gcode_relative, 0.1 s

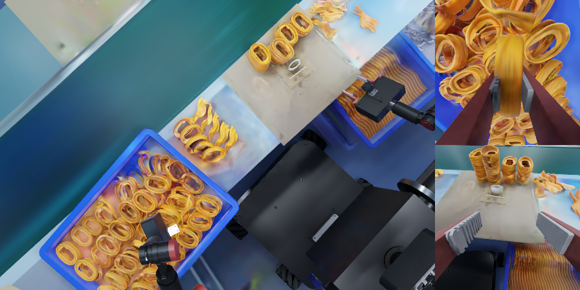R 308 -403 137, 77 0 -64, 1 -100 0, 70. L 447 407 179, -2 -9 -100, -92 38 -2, 16. Camera 486 121 1530, 2 -3 -100, -73 -68 0

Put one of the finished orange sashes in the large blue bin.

T2 G91 G1 X0.4 Y6.3 Z-9.3 A0.2 B0.1 C0.4 S0.0
